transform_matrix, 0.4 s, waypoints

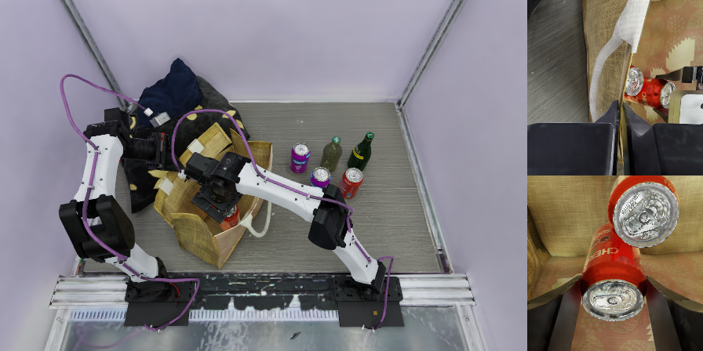R 200 110 138, 14 24 -96, 84 -55 -1, 66. L 307 242 210, 27 -75 -60, -42 -66 63, 4. Camera -175 -2 971, 51 0 -86, 0 -100 0
right matrix: 0.531 0.835 0.145 0.200 0.801 -0.550 0.238 0.110 0.278 -0.011 -0.960 0.138; gripper: 0.066
left matrix: 0.868 -0.416 0.272 0.307 -0.080 -0.657 -0.750 0.242 0.491 0.628 -0.603 0.210; gripper: 0.004

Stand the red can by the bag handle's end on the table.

right matrix: 0.528 0.795 0.299 0.208 0.644 -0.605 0.468 0.076 0.553 -0.054 -0.831 0.291; gripper: 0.024
left matrix: 0.868 -0.415 0.271 0.307 -0.080 -0.657 -0.749 0.242 0.489 0.629 -0.604 0.210; gripper: 0.000
